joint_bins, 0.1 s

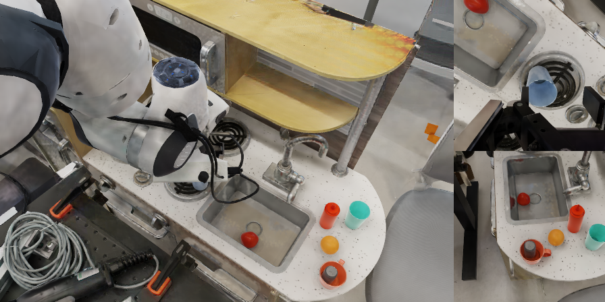R joints -21 33 15 -133 -20 170 -29, 522 -4 147, 8 7 -99, -64 77 0, 62. Camera 189 -356 896, 46 35 -82, 61 -79 0

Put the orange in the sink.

122 128 129 129 131 127 127 178
